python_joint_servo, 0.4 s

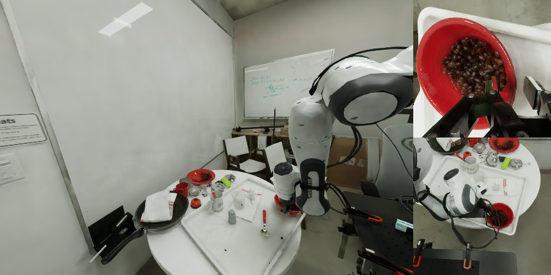R joints 23 57 -31 -134 -1 181 15, 409 -194 62, -7 -44 -90, 14 88 -45, 32. Camera 403 562 654, 53 -81 -24, -84 -53 -7
arm.servo_j([0.409, 1.001, -0.545, -2.340, -0.017, 3.153, 0.256])
arm.gripper.move(0.032)

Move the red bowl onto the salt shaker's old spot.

arm.servo_j([0.403, 1.018, -0.536, -2.317, -0.009, 3.146, 0.262])
arm.gripper.move(0.000)
